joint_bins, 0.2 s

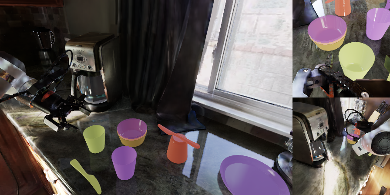R joints 14 -7 23 -150 -67 115 -35, 429 70 121, 46 -72 -52, -86 -50 -8, 88. Camera 213 -407 479, 67 57 -47, 66 -75 1

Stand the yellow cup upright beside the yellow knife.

127 127 129 128 128 128 129 255
